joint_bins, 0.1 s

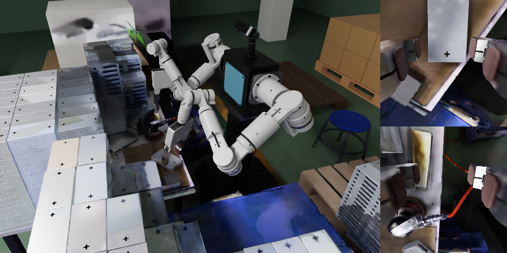R joints 153 -108 -62 -99 120 -141 -142, 359 -438 213, 1 0 -100, -100 2 -1, 101. L joints -145 -84 163 -110 -50 97 -32, 462 58 182, 14 -25 -96, -87 -50 0, 102. Camera 779 1245 1228, -28 -78 -56, -94 34 0

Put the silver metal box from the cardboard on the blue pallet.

128 128 128 128 128 128 128 255 130 127 128 128 130 128 127 255
